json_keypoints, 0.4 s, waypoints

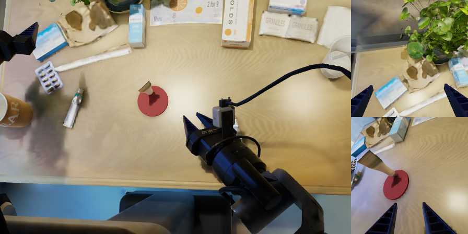R 255 -144 82, 67 54 -51, 27 -82 -51, 37. L 436 229 264, 80 -10 -59, -13 -99 -1, 103. Camera 154 -207 846, 13 13 -98, 1 -99 -13
{"right": {"points": [175.0, -208.9, 143.0, 247.4, -120.7, 96.3, 262.9, -167.1, 67.4]}, "left": {"points": [340.2, 240.9, 335.1, 428.2, 168.0, 263.4, 444.3, 290.3, 264.8]}}

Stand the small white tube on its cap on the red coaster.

{"right": {"points": [172.7, -246.3, 159.2, 251.5, -167.3, 106.4, 245.3, -209.0, 66.5]}}
